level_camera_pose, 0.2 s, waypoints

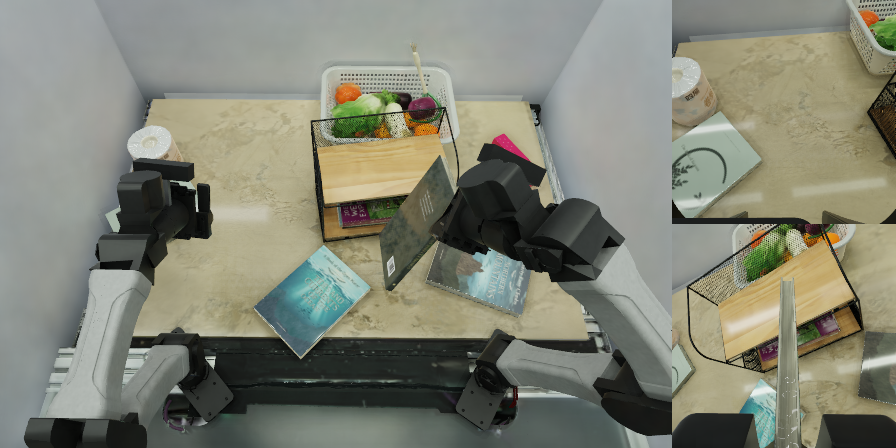R 167 620 329, -22 72 66, 90 42 -15, 9. L -274 737 422, 10 61 78, 99 0 -12, 60. Camera 939, 0 87 49, 100 -1 0
R542655332478572566590542485009 L432684355510561578599500488060

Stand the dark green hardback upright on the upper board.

R548648334486557581598520503000 L428687353501565576600500499060
